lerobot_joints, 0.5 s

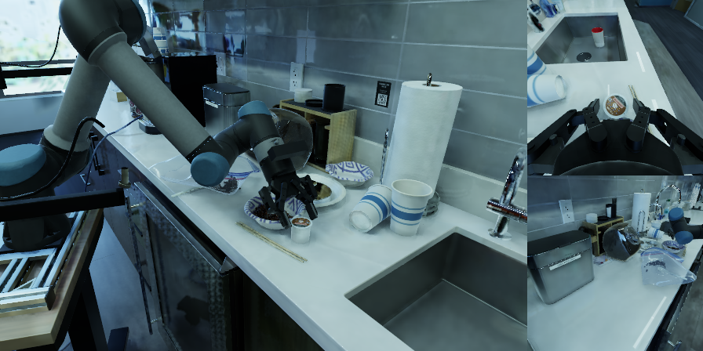R joints -201 -59 107 -172 -122 39, 634 -243 53, 23 -66 -71, -94 -34 1, 66. Camera 391 -888 460, 22 89 -40, 97 -23 1
{"j1.pos": -201.2, "j2.pos": -58.6, "j3.pos": 107.1, "j4.pos": -171.5, "j5.pos": -122.3, "j6.pos": 39.1, "grip.pos": 77}

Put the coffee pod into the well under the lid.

{"j1.pos": -201.1, "j2.pos": -58.2, "j3.pos": 107.1, "j4.pos": -172.0, "j5.pos": -122.4, "j6.pos": 39.1, "grip.pos": 8}
